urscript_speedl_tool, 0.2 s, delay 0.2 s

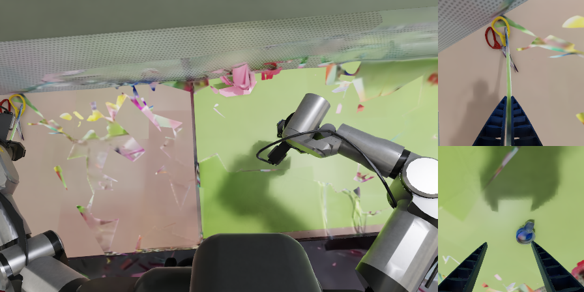R 220 932 288, 12 98 13, -74 0 68, 67. L -706 902 268, -42 79 44, 87 49 -5, 6. Camera 1023, -2 96 28, 100 2 0

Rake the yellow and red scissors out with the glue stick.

speedl(in_tool([0.000, 0.000, 0.000, 0.00, 0.00, 0.00]), a=5) # right
rq_move(83) # right
speedl(in_tool([-0.031, 0.064, -0.056, -0.18, 0.22, 0.40]), a=5) # left
rq_move(255) # left
